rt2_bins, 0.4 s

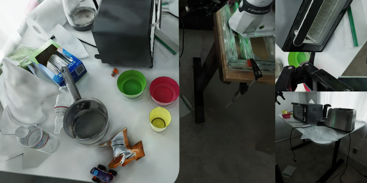R 234 -308 217, -1 -57 -82, -50 71 -49, 88. Camera 793 -419 663, -46 -8 -88, -13 99 -2

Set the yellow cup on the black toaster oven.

0 171 129 113 115 149 158 2
